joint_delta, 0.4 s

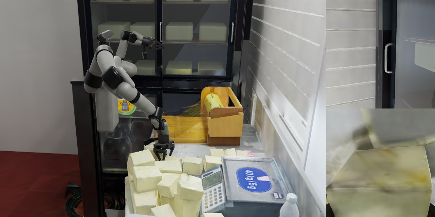R joints -67 60 -96 -100 -48 -13 -51, 346 -278 42, 9 -22 -97, 39 91 -17, 58. L joints 27 55 119 -127 -11 -86 -72, 245 435 494, 90 33 -29, -35 94 -1, 89. Camera 498 -1750 857, -10 93 -34, 99 11 0

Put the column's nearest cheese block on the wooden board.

R462522497462524489481484 L498499498503498495501499
